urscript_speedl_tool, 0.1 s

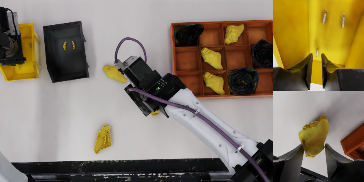R 43 793 123, -16 97 19, 77 0 64, 43. L -402 831 267, -22 94 24, 97 19 16, 17. Camera 863, 0 98 19, 100 0 0

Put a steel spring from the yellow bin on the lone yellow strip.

speedl(in_tool([-0.023, -0.001, 0.047, 0.00, -0.13, 0.00]), a=5) # right
rq_move(255) # right
speedl(in_tool([-0.015, 0.003, 0.020, 0.01, -0.10, -0.07]), a=5) # left
rq_move(203) # left
